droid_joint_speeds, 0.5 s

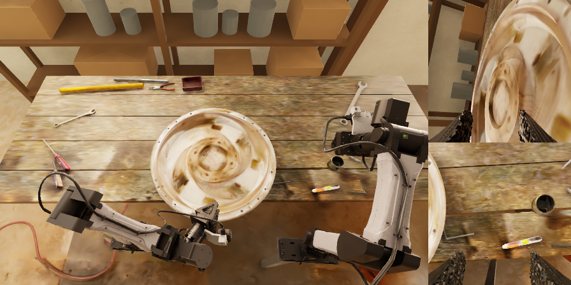R joints -14 77 99 -85 -7 -12, 273 -354 308, 47 1 -88, -1 -100 -1, 51. L joints -103 69 25 2 -68 33, 96 34 146, 84 -49 -25, -36 -14 -92, 38. Camera -114 27 930, 51 3 -86, 6 -100 0

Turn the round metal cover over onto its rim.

[0.00, 0.00, 0.00, 0.00, 0.00, 0.00, 0.45, -0.10, 0.25, -0.09, 0.52, -0.03, 0.40, 0.60]
